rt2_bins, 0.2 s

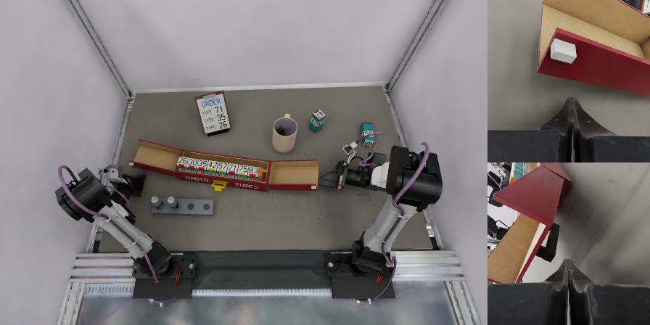R 282 -212 37, 34 92 -17, 45 -32 -83, 0. L 320 430 29, 95 -27 -15, -23 -94 24, 0. Camera -157 10 965, 49 4 -87, 0 -100 -5

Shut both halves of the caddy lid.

0 129 130 128 128 127 127 255 139 125 129 129 128 128 255
